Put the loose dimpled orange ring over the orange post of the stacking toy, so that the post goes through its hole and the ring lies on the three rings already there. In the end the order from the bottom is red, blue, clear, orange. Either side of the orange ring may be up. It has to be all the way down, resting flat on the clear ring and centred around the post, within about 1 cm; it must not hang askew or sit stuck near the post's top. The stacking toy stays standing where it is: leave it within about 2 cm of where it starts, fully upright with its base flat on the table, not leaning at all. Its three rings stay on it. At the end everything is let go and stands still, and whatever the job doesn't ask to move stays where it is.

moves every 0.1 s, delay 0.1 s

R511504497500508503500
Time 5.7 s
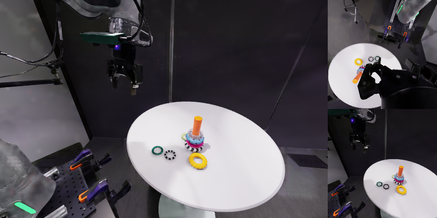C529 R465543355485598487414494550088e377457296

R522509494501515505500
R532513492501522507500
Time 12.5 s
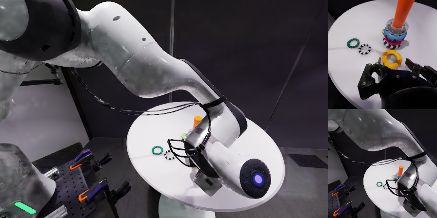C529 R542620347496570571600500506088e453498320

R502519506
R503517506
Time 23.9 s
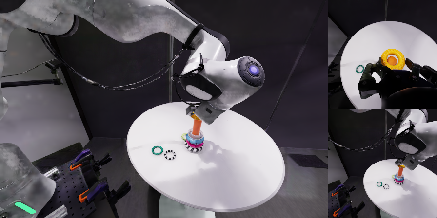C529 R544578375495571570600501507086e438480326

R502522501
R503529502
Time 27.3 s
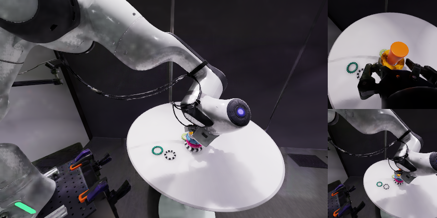C529 R545601376495571571600500507088e446490328

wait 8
R501485483
R502470465
R502453452
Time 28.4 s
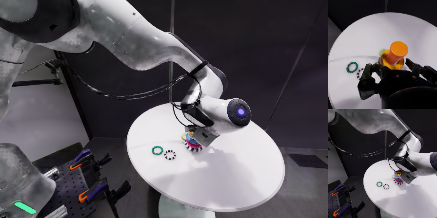C529 R546600373496571570600499506088e446490328

R499439445
R494450459
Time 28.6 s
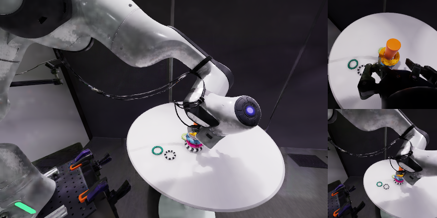C529 R548593366498571571600498505088e445487325

R490468476
R487486491499499503500
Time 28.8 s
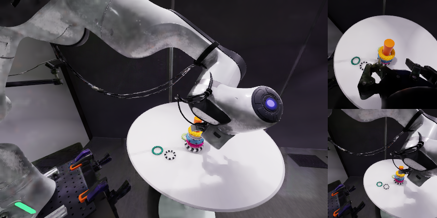C529 R549585360499570572600497505088e443484322

R485498498498498504500
R489500499499499504500
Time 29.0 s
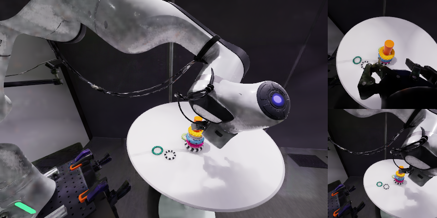C529 R547585360497570571600498506088e442483322

R494498499
R498496498
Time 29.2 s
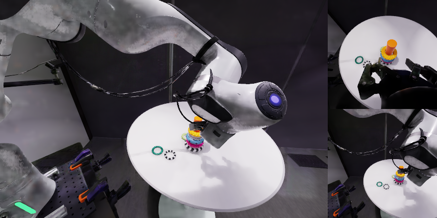C529 R545586360495571571600500507088e442483322

R500495498
R501496498
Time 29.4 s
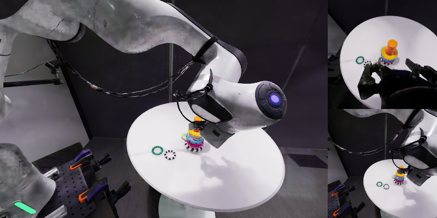C529 R545585360495571571600501507088e442483322

R501498498
R501500498
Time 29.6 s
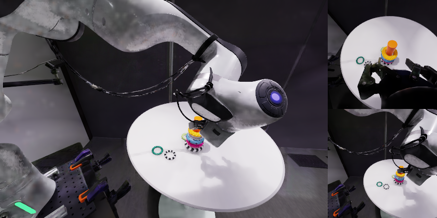C529 R545584360495571571600501507088e442483322

R501501498
hold
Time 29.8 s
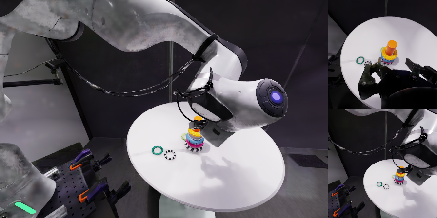C529 R545584360495571571600501506088e442483321

hold
hold
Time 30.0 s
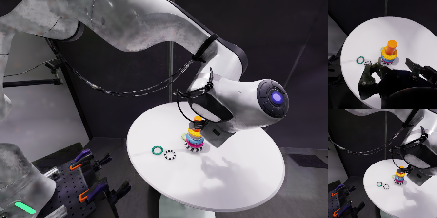C529 R545584359495570571600501506088e442483321

hold
hold
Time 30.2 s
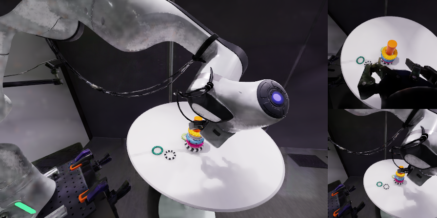C529 R545584359495570571600501506088e442483321

hold
hold
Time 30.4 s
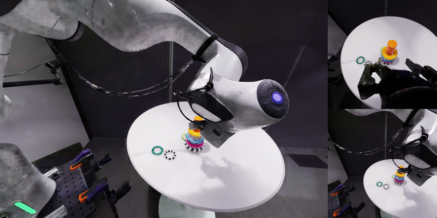C529 R545584359495570571600501506088e442483321

hold
hold
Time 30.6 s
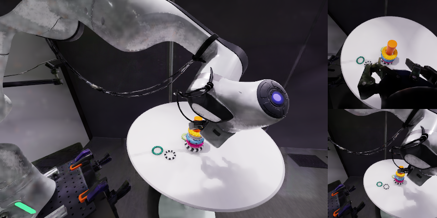C529 R545584359495570571600501506088e442483321

hold
hold
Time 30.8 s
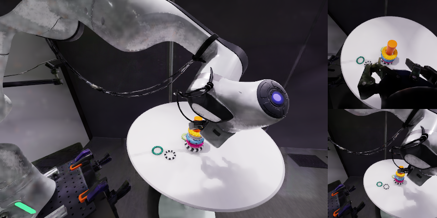C529 R545584359495570571600501506088e442483321

hold
hold
